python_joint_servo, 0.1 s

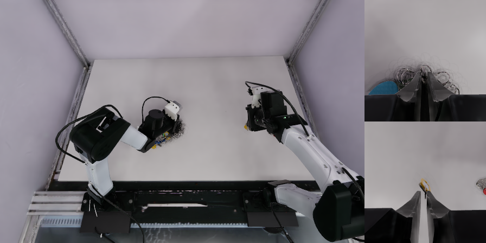R joints 10 66 43 -28 -2 -1, 286 -254 129, 62 14 -77, 21 -98 0, 3. L joints -35 111 35 52 6 3, 354 43 32, 69 -61 -39, -66 -75 0, 5. Camera -115 -1 853, 49 3 -87, 0 -100 -3
right.servo_j([0.171, 1.152, 0.757, -0.494, -0.029, -0.021])
right.gripper.move(0.003)
left.servo_j([-0.612, 1.937, 0.610, 0.913, 0.099, 0.053])
left.gripper.move(0.005)

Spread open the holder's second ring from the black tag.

right.gripper.move(0.000)
left.servo_j([-0.603, 1.951, 0.611, 0.923, 0.109, 0.054])
